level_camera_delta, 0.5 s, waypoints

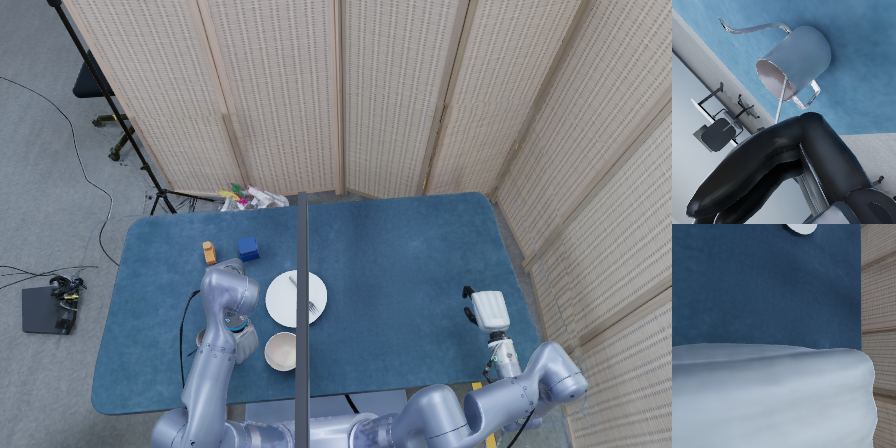R 349 1068 448, -49 75 43, -13 -56 82, 25, tips -13 100 106, -31 123 131, -29 79 78, -42 81 65, -57 77 56. L -332 1158 358, -82 57 5, 42 66 -63, 27, tips 11 93 113, 30 118 142, 31 72 91, 42 74 73, 59 72 66. Camera 1301, -1 83 55, 100 1 0

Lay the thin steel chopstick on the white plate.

R500500500500500500505t500500500i500500500 L447493471485524528507t500500500i500499500
